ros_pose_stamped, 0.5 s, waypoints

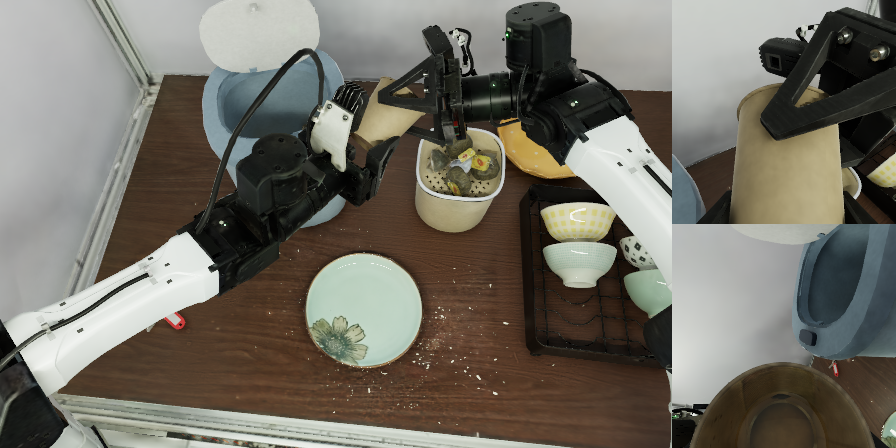R 443 -13 328, 4 98 -21, 21 -22 -95, 73. L 413 13 318, 77 -61 -16, -62 -79 0, 58. Camera -2 7 862, 46 8 -89, 4 -100 -7
right_pose: {position: {x: 0.4426, y: -0.0130, z: 0.3276}, orientation: {x: -0.776, y: -0.072, z: -0.081, w: 0.621}}
right_gripper: {position: 0.0727}
left_pose: {position: {x: 0.4128, y: 0.0126, z: 0.3175}, orientation: {x: 0.721, y: -0.250, z: 0.611, w: 0.212}}
left_gripper: {position: 0.0584}

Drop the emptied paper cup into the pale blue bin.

right_pose: {position: {x: 0.4423, y: -0.0136, z: 0.3273}, orientation: {x: -0.776, y: -0.073, z: -0.080, w: 0.621}}
right_gripper: {position: 0.0933}
left_pose: {position: {x: 0.4202, y: 0.0212, z: 0.3161}, orientation: {x: 0.724, y: -0.246, z: 0.611, w: 0.207}}
left_gripper: {position: 0.0565}
